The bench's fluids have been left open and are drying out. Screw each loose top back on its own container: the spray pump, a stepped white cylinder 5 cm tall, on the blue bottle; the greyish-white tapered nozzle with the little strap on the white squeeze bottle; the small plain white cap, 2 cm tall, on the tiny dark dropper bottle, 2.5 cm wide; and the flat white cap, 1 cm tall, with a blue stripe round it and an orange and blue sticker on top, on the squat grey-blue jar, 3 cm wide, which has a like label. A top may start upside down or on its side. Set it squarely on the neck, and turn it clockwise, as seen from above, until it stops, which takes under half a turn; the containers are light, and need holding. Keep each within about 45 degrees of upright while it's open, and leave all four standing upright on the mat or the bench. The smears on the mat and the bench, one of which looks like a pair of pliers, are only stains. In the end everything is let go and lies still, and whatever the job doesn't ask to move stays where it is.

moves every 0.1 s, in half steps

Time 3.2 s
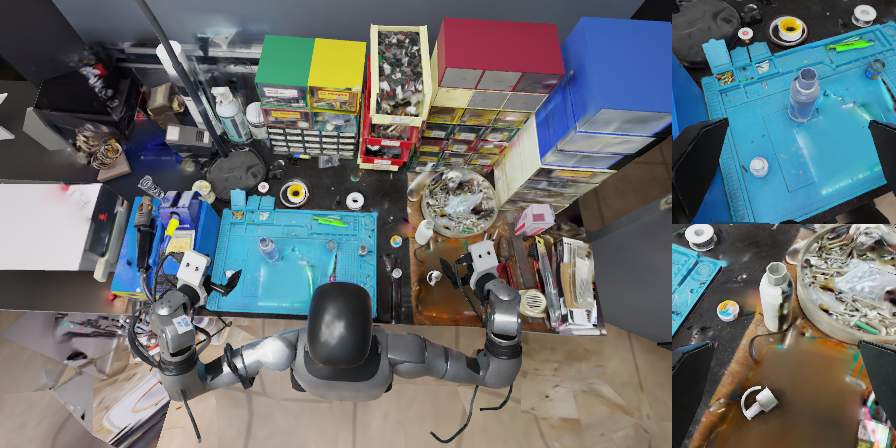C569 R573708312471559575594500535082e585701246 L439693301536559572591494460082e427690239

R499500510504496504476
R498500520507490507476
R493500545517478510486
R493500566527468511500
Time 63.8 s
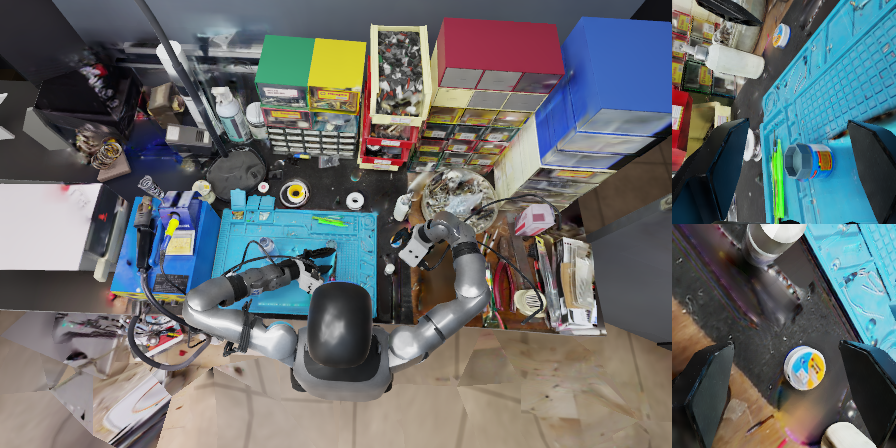C569 R545738323458590488422471556059e573690287 L500733314585538537489581443057e429691276

R499486528517462472500 L491508507424452441500e494526497
R499488526517462472500 L491508509426450441500e494528497
R497488526515462472500 L494502513433446438500
R499488526516462470500 L496494518440444439500
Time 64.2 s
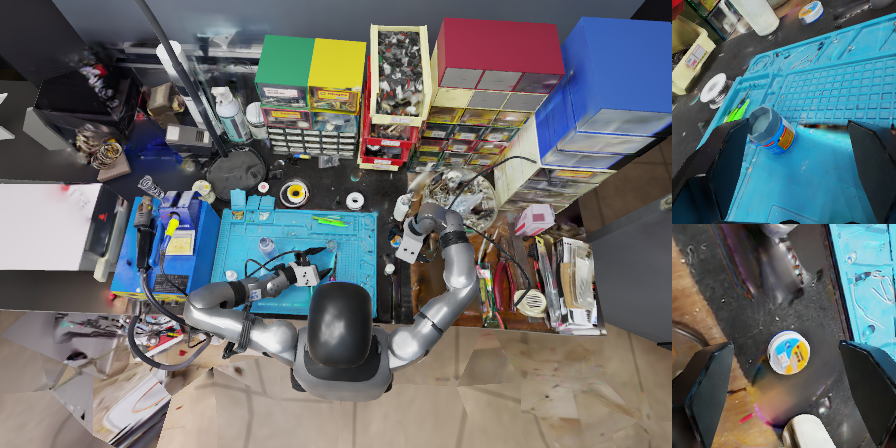C569 R544738326474596487409480537059e568689292 L497737316582531547527551418057e428695276

R497490526516464468500 L492504515442438439500
R499492526518466468500e462472520 L488510513442434441500
R500496522517478474500e473470511 L491510511455438455500
R502502514515486477500 L491508511466442466500
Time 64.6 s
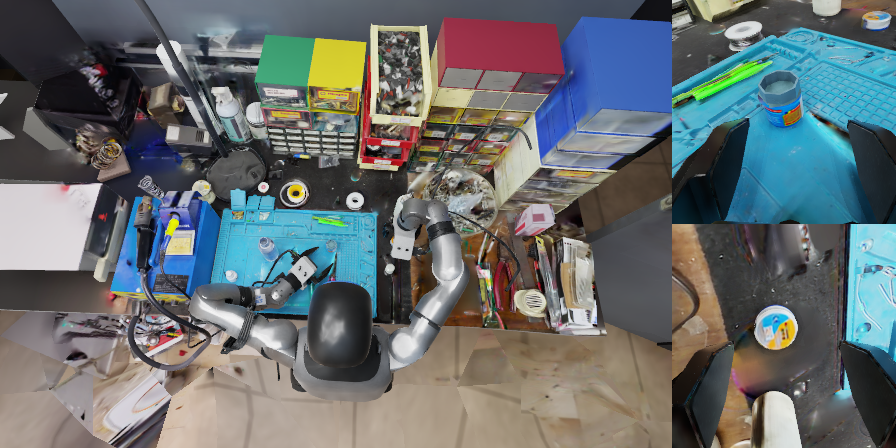C569 R543737330494600494401495515059e561686296 L494741320567527570570508430057e429700280

R505506507510496485500 L493504505478458479500e505530511
R501498508509498491500 L498500502486470484500e504524504
R503494508506502497500 L500490502495486491500
R503490508506502499500 L508488501499496494500
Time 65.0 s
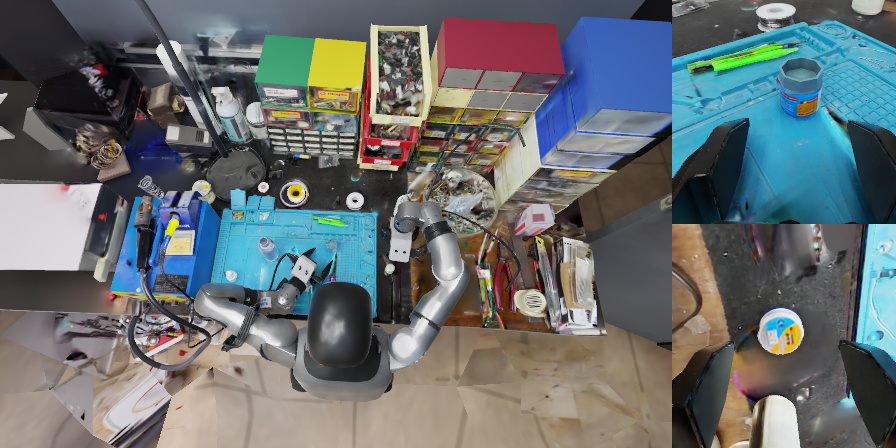C569 R543739330499600495401500513059e561685296 L492742321556528578581499442057e430704282

R503490508 L504490496
R503490506 L509492495
R501492506 L507492495
R500494504 L507492495
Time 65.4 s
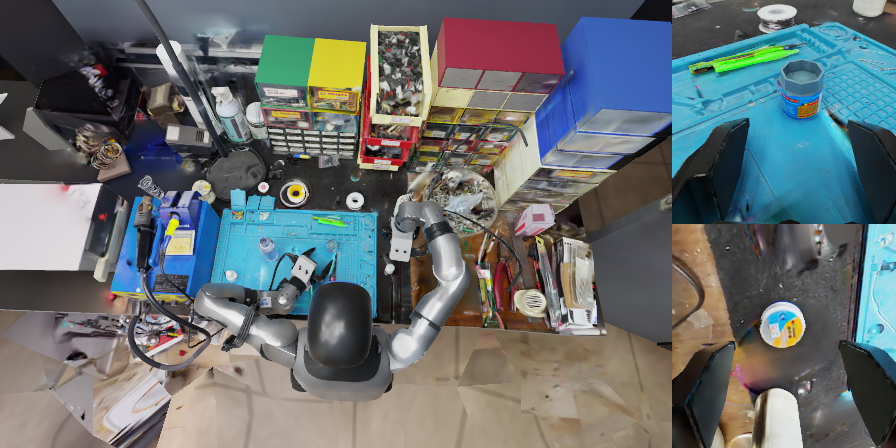C569 R543738331499600497401500514059e561685296 L493741321556528578582498442057e430704282

L505494494
L502496496
hold
hold
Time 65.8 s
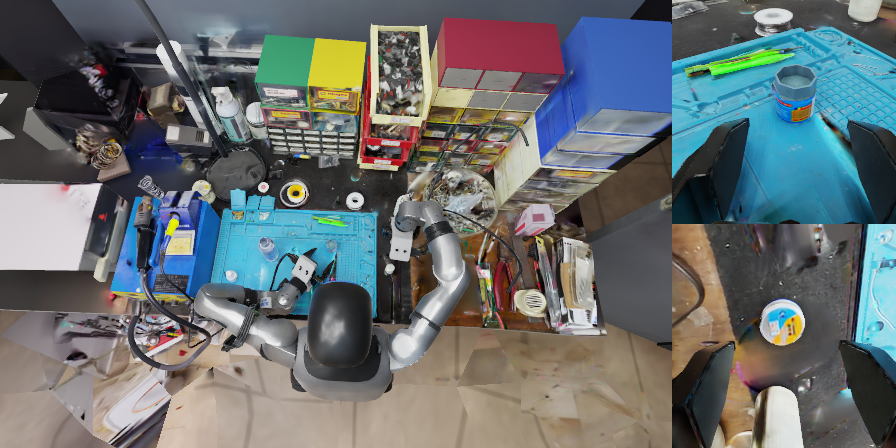C569 R543738331499600498401500514059e561685296 L493741321557528578581497442057e430704282

hold
hold
R500508500 L503502506
R500516500 L509504513
R504530502 L515508524
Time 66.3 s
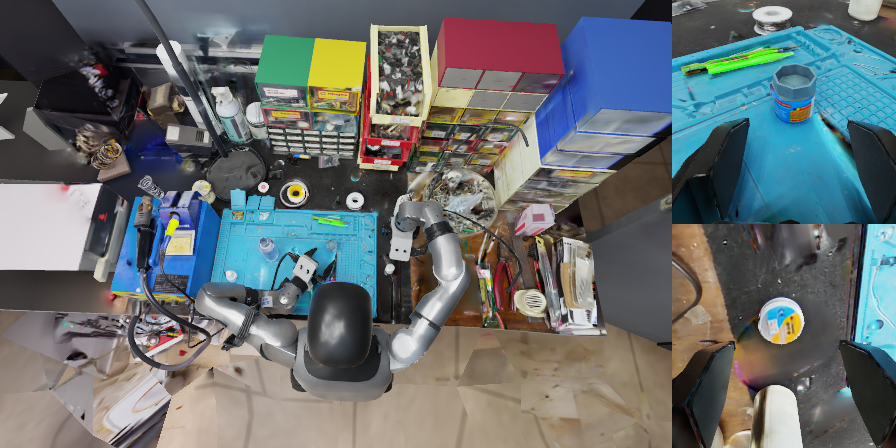C569 R543738331499600499401499514059e561685296 L494741321557528577581496442057e431705283

R506540503 L518508532
R504542502 L518508534
R500538502 L515508532
R500528500498498498488 L509506525502498500489
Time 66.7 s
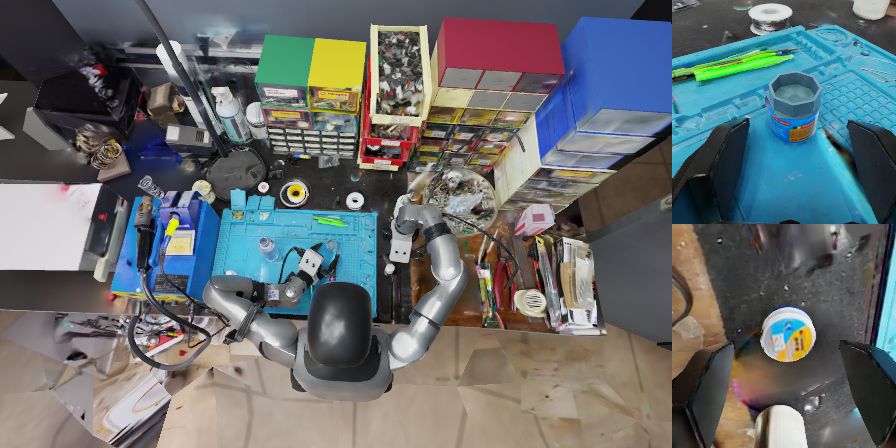C569 R544744332499600498401499514057e561688296 L497744326556529577581496442055e434707287

R498520498498498498488 L506502519504498500489
R498512498498498500461 L505496513504500500461
R498510496498500500467 L503494508502500500467
R498508496498500500480 L501496506502500500480
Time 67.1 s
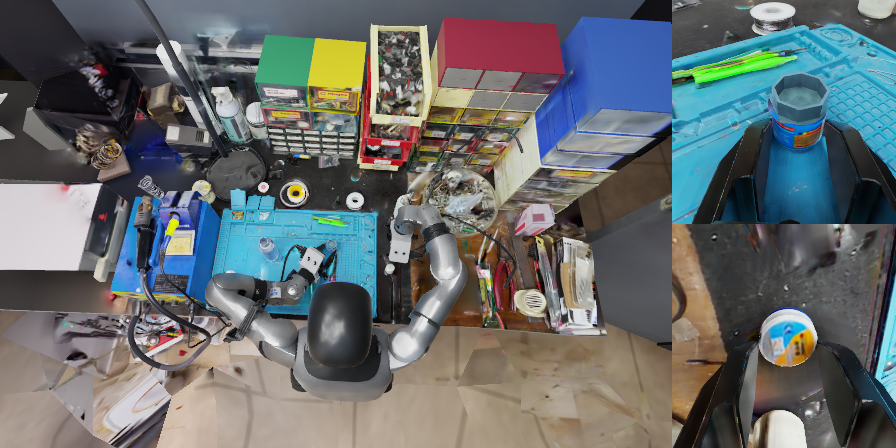C569 R544746332499600499401499514032e561689297 L498744327556529578582497443030e435707288

R498508496498500500484 L502496504502500500485
R498508496498498500484 L502494504504500498485
R500508496498498500484 L502494504502500498485
R494496499504496502490 L502482502
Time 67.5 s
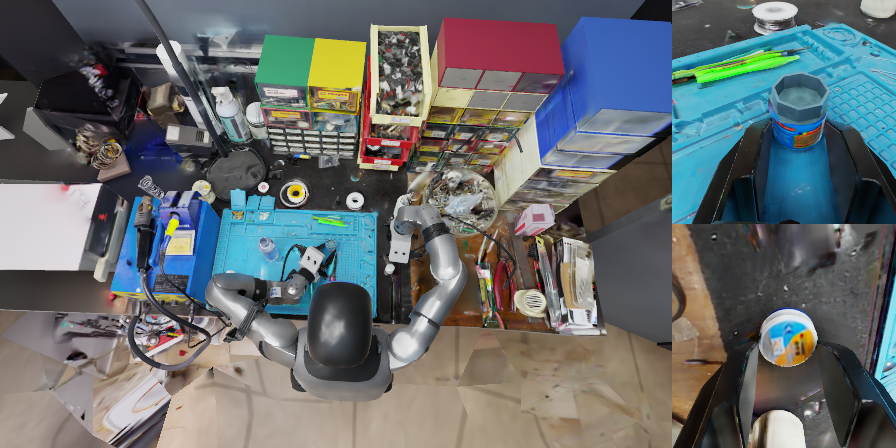C569 R544746332499600499401499513032e562689296 L498744328555529578582497443030e434706288

R490484503511496505490 L502470498
R473470511529474511490 L501454492504514502490
R457456521546450517490 L500448484505530509490
R445450524559430515490 L498450480505542513490
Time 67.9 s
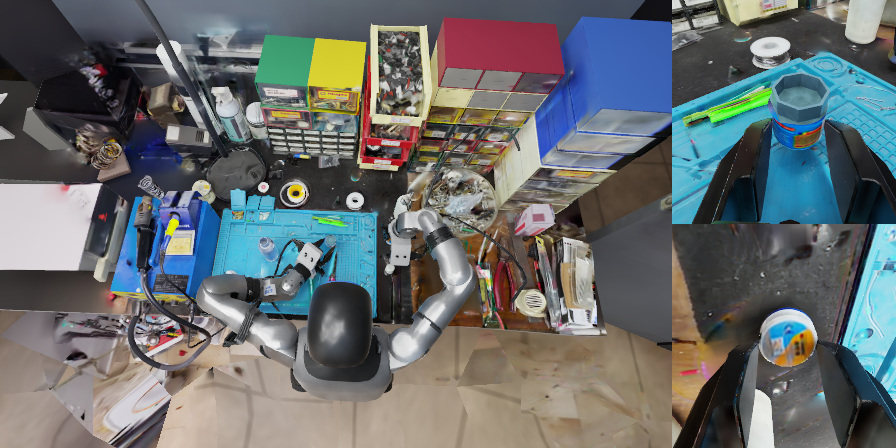C569 R539742333490598515401490495032e565687293 L497734327563526574576502435030e431700284

R435448521561420513490 L503464472502550514490
R425450508558412505490 L503474470500554516490
R421446501557408498490 L501476472502554516490
R419446487549404491490e500508502 L497478477502554518490
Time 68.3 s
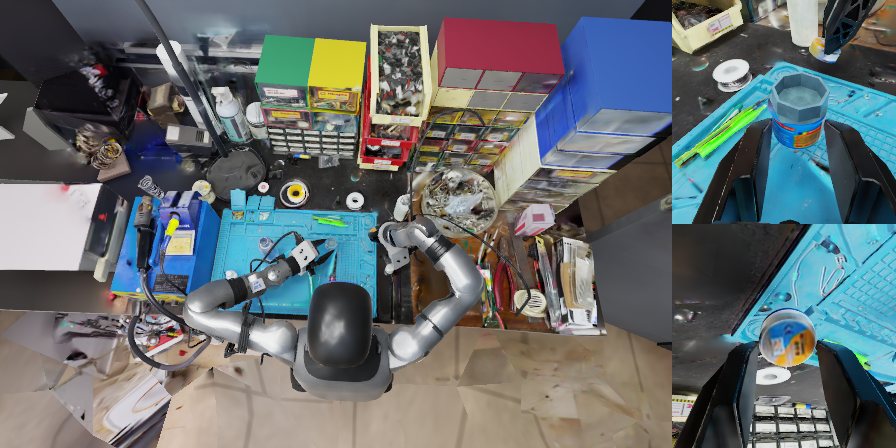C569 R526734333471589534418494443032e569686291 L498728322580530551551510414030e428693276

R420446479546402485490e491504509 L496480479504558521490
R419444467541402478490 L494486483503560525490
R420442457537402474490 L489492487503560528490
R425444447536404468490 L487498488503558530490e509504525
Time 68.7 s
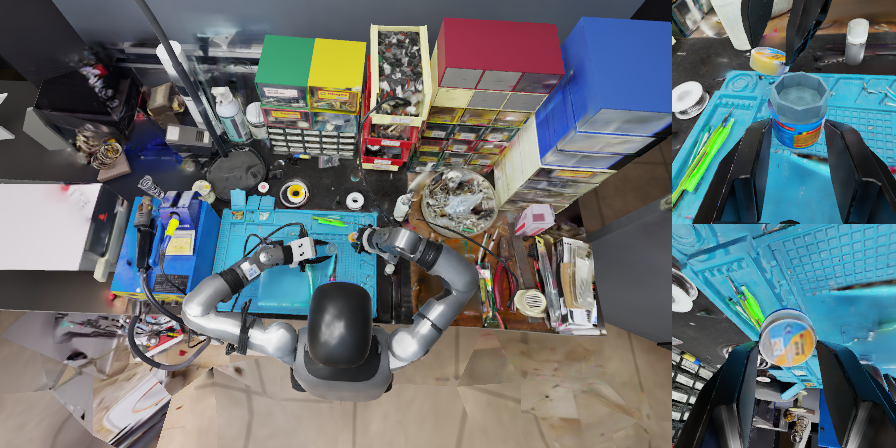C569 R511726326459586531465516408032e565684292 L498726318589542518513515402030e429691276

R434448442534406466490 L485500490502558532490e512508534
R444456441535410462490 L487494494503558530490
R452462442535416460490 L488484499505558531490
R458474447528426465490 L490490501501548528490
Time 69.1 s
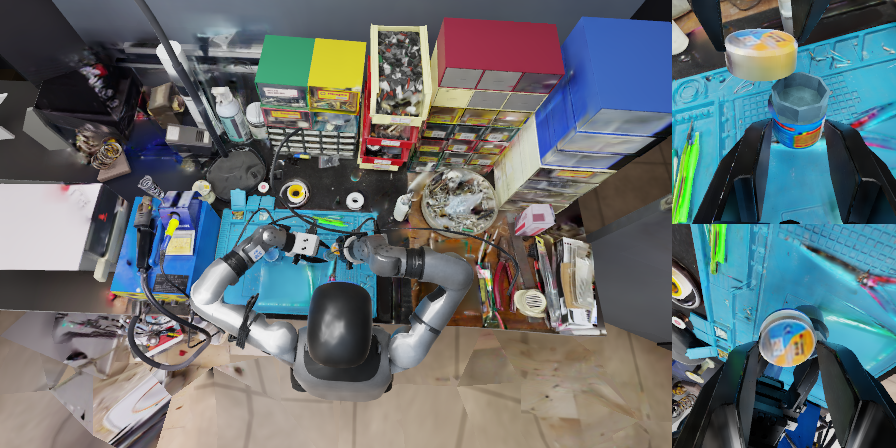C569 R500716315462588528523538410032e558672291 L497726314580558485473513405030e432692283

R476492463524444468490 L488492501499540526490
R488512481511464477490 L489494505500526518490
R493516491506478485490 L493494507501516512490
R500514502503492492490 L495492508502506504490
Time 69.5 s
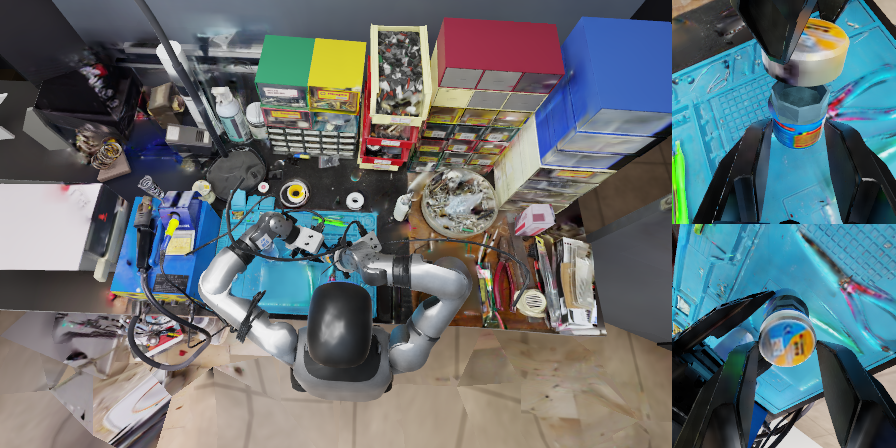C569 R498716310467591526547540421032e553662286 L495727313569566471456507411030e436691288

R501504506 L499492508
R499498508 L501492508
R499498508 L501492508
R499498508 L501492506
